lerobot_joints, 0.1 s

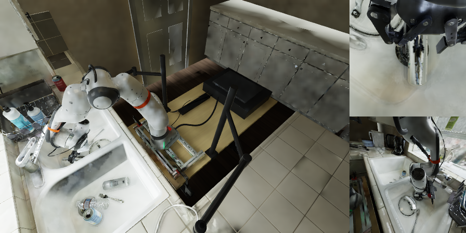R joints -16 26 -3 -126 117 174 92, 511 -243 -132, 47 -10 -88, 66 69 28, 72. Camera 321 574 918, -41 -50 -77, -77 63 0
{"j1.pos": -16.4, "j2.pos": 26.4, "j3.pos": -3.2, "j4.pos": -125.7, "j5.pos": 116.9, "j6.pos": 174.4, "j7.pos": 92.1, "grip.pos": 83}

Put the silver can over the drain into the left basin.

{"j1.pos": -14.2, "j2.pos": 34.9, "j3.pos": -5.6, "j4.pos": -118.7, "j5.pos": 120.2, "j6.pos": 172.8, "j7.pos": 88.7, "grip.pos": 82}
